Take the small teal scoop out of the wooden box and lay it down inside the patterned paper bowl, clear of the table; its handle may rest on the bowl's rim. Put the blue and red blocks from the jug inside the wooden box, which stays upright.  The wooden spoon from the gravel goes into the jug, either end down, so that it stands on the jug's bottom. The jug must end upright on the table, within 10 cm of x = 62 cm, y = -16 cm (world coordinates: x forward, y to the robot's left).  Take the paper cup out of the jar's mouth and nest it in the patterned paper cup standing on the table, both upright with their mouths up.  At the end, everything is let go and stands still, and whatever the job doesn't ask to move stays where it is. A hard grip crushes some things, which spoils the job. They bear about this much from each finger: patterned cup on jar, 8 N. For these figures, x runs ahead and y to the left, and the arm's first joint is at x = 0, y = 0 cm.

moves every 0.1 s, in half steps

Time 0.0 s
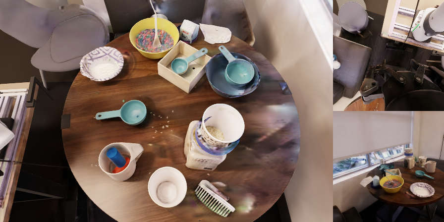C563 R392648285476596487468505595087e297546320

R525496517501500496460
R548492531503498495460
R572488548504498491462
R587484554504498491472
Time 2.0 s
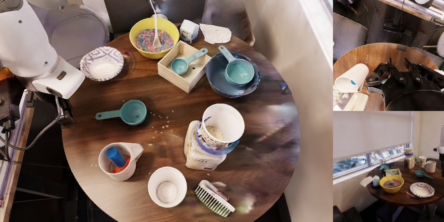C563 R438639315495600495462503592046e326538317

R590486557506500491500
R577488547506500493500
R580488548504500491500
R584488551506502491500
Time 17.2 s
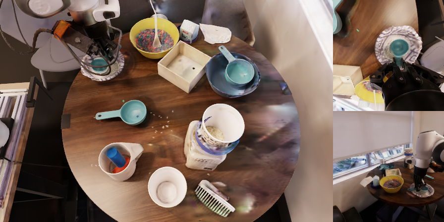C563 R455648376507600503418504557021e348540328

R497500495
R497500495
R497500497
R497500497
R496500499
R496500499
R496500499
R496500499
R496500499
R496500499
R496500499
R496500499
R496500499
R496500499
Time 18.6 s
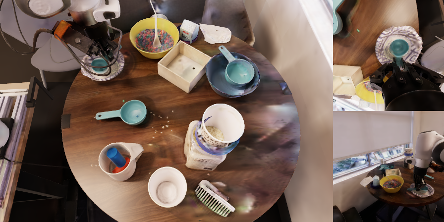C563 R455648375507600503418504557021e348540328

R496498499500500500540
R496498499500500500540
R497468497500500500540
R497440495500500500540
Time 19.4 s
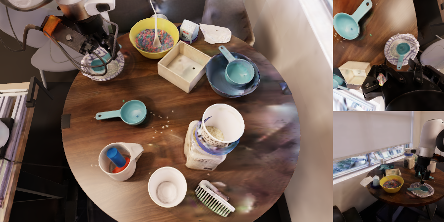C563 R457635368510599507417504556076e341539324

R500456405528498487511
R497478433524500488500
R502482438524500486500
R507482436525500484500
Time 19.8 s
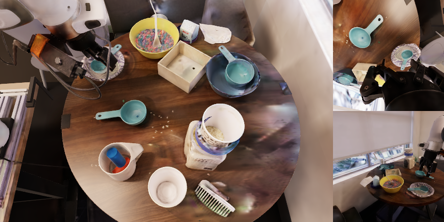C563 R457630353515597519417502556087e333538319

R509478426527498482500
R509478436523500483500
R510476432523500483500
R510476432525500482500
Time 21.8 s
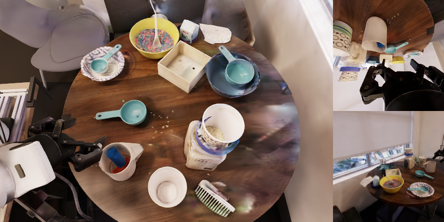C563 R461621296540564566415499552087e334539307

R538498403523498485500
R538500413516500488500
R539506413513500489500
R539506423511498489500
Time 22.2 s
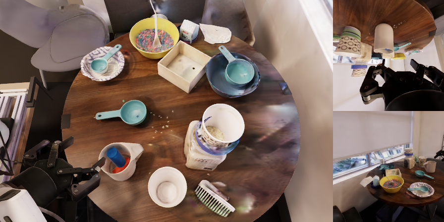C563 R462621285543554572415499552087e346541306

R537506429511498489500
R534508433511498490500
R531506444508498494500
R531504452506498493500
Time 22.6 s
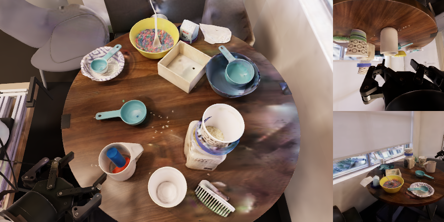C563 R463622277545547576414498551087e357543305

R530502458503498495500
R528500464502500494500
R526500465502500494500
R523498469502500494500
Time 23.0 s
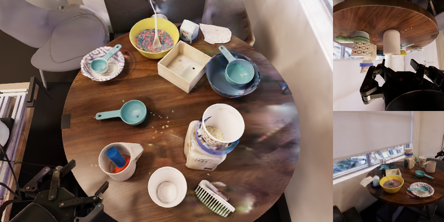C563 R465623273545545577414498551087e362546304

R523498469503500495500
R522500471
R523500477
R523498483
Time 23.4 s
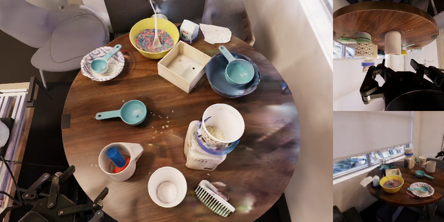C563 R465624271545543578414498551087e365547303

R521496489
R521494491
R519494491
R519494491
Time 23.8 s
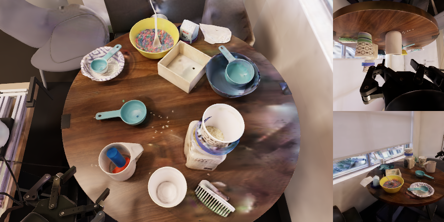C563 R466623270546543578414499551087e366548303

R517496492
R510500494
R505502495
hold
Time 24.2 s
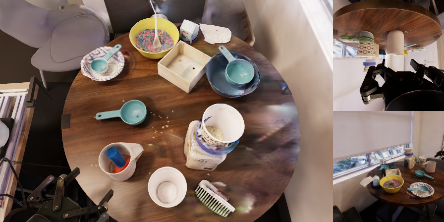C563 R468623270546543578414500551087e367548303

hold
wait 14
R505520514
R510544525
R518566542
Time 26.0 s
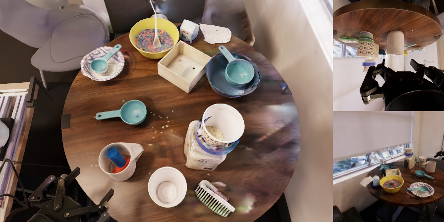C563 R468625271545542579414500550087e368549303

R526582550
R528584549
R528572545
R525556538
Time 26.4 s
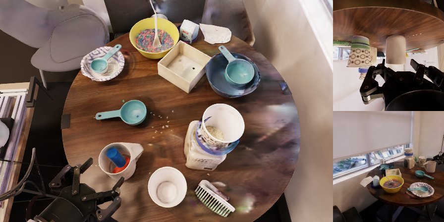C563 R471634279545541579413499550087e371550305

R523542529
R521534524
R514528516
R513528514
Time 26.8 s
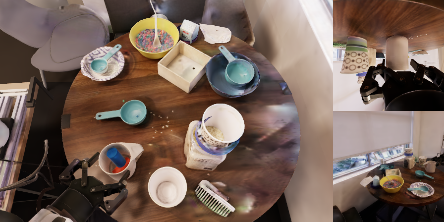C563 R474637283545541579413499550087e372550306

R511526511
R513526514
R513528514
R514528516
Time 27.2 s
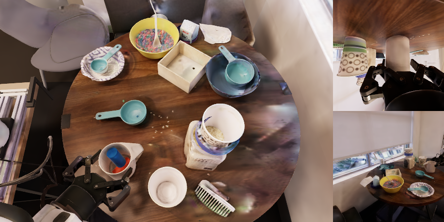C563 R475638285545541579413499550087e372550306

R511526511
R509524506
R506522502
R504520499
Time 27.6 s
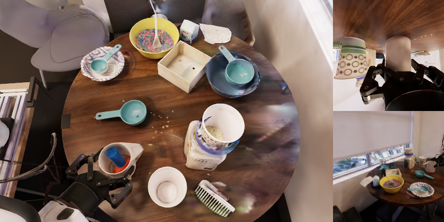C563 R476639286545542579413499550087e373550307

R504518499
R502512501
R502506501
hold
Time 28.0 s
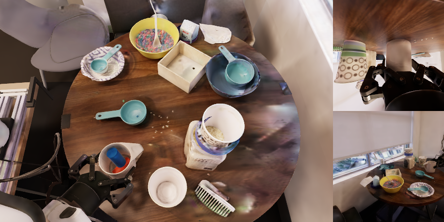C563 R476641286546543578414500551087e373551307

hold
hold
R500498500501500498460
R500498500501500498460
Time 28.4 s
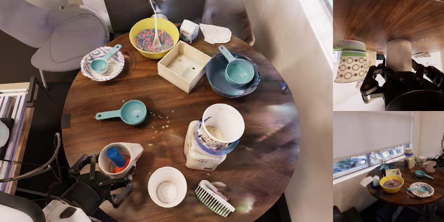C563 R476641286546542578414500551082e373551307

R500498500500500500460
R498498499500500500460
R498498499500500500460
R498498499500500500460
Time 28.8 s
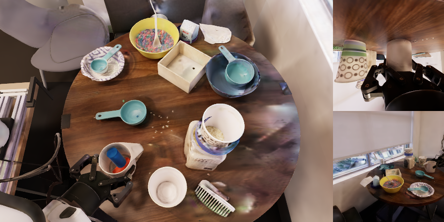C563 R476641286546542578414500551080e373550307

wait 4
R500470500
R499442502
R516412525487496501490
R530390549474492504490
R543398571465488505490
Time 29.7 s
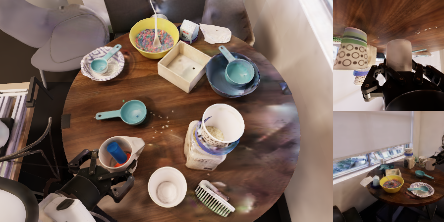C563 R479633289545547576413505549080e368548308

R550416584461488506490
R545442574465490505490
R542462567465492507490
R543470563463492507490
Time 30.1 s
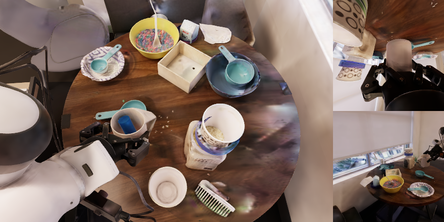C563 R486624301540561568410513542080e361544313

R540472554465492505490
R544468559464492505490
R548464562461492506490
R545466555465494505490
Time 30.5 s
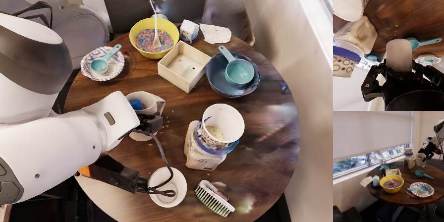C563 R492621311536574557408519533080e360543316

R550468561464494505490
R552474561462492504490
R548480552465494505490
R556488556463494507490
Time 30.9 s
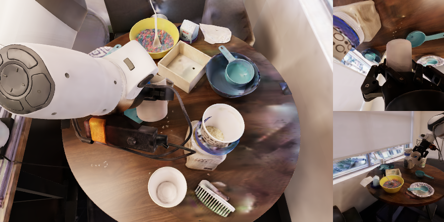C563 R498616321532583546406524524080e361543320

R561498558459494506490
R560504549461496506490
R566510555460496504490
R570514558457496505490
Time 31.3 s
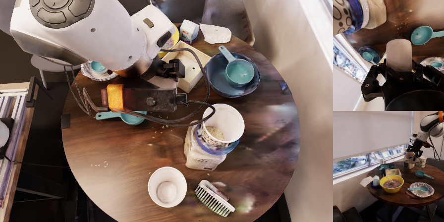C563 R504616331529590532404526514079e365545325

R566514548462496504490
R569520553460496504490
R569528553458496503490
R563528550460498504490
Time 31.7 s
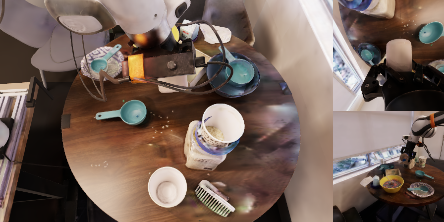C563 R511619341528595517404527504079e372550331

R560530547462498502490
R556530540466498503490
R548526531470500504490
R541522523474502505490
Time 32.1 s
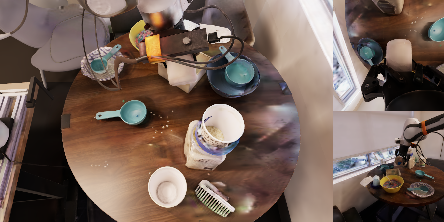C563 R517623348527596504404528496079e378555338

R531516514480504505490
R526514511482504504490
R521512508484504504490
R519512507484504504490
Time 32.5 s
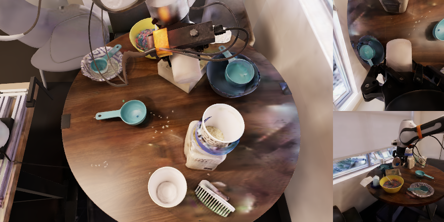C563 R520625351527596499404527494079e382558341

R517512507484504504490
R516512508484504504490
R516514508487504503490
R513510506489506503490
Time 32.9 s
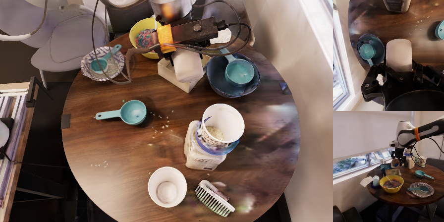C563 R522626353527596495404527491079e384561343

R510508501489506503490
R507504498491506504490
R505502495493506502490
R503502495493508502490
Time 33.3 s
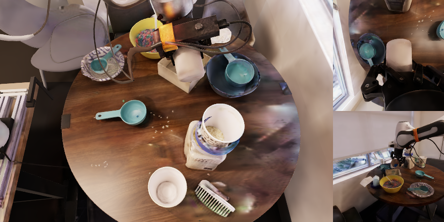C563 R522627354527596494404526491079e385562343

R502504494493508502490
R503504495493506502490
R503504497
R503502497
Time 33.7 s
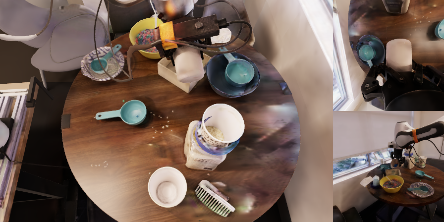C563 R522627353526596491403525493079e386563344

hold
hold
hold
hold
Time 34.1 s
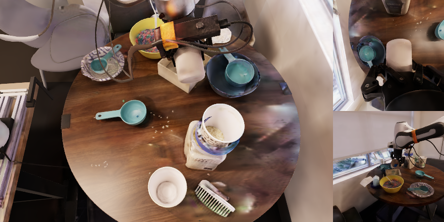C563 R523627353526596490403525493079e386564344

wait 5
R497504505492500500490
R496508509484500498490
R495514519470500496490
R495522526460500494490
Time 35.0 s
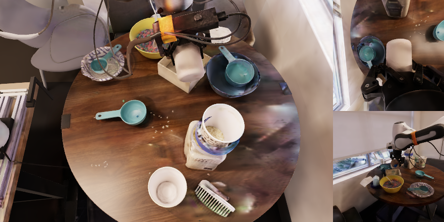C563 R522627354527594481404525490079e385564347

R497528528453500492490
R497530528449500491490
R498530522449500491490
R500528516449500491490
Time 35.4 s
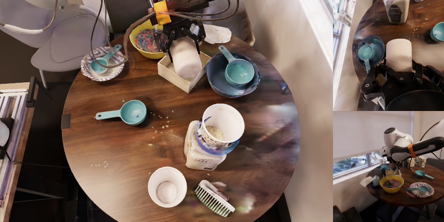C563 R521631359531585457405526483079e384568356

R504526509449500491490
R506524508449502491490
R508522508447502490490
R510520511447502490490
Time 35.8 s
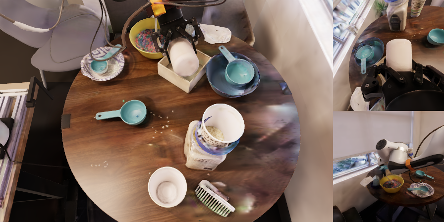C563 R520634361534570437406524476079e383575365

R511510513447500488490
R511500511449500489490
R514488504461500492490
R513480497472500495490
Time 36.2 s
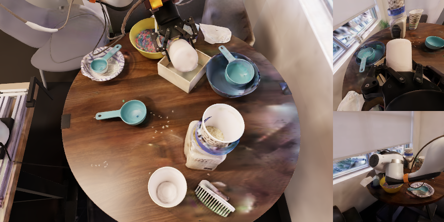C563 R520634363537551422407522470079e383582372

R513476489485500496490
R513474483488500497490
R509474480492500500490
R508478479494500500490
